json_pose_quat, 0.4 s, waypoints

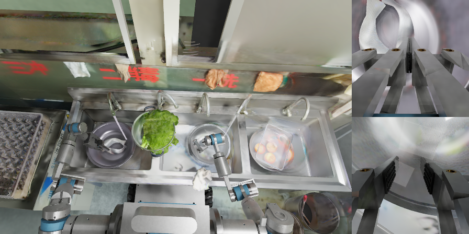R 497 -179 -175, 18 8 -98, -81 -56 -19, 34. L 447 459 -143, -6 -33 -94, -100 -1 7, 0. Camera 70 -18 1277, 42 0 -91, 3 -100 2
{"right": {"position": [0.497, -0.179, -0.175], "rotation": [0.076, -0.880, 0.464, -0.061], "gripper": 0.034}, "left": {"position": [0.447, 0.459, -0.143], "rotation": [0.142, 0.706, -0.688, 0.093], "gripper": 0.000}}

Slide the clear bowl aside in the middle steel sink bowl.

{"right": {"position": [0.496, -0.158, -0.175], "rotation": [0.080, -0.880, 0.464, -0.062], "gripper": 0.036}}
